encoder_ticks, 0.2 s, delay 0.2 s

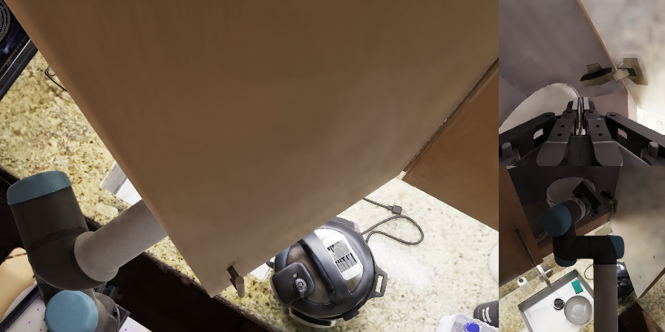R joints -215 -75 40 -121 -113 45, 575 -358 915, 46 -80 -37, -81 -22 -54, 4. Camera 131 -411 1825, 26 15 -95, 51 -86 0
-399,1192,2507,672,763,2565,4

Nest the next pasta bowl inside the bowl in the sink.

-416,1187,2481,695,779,2561,0
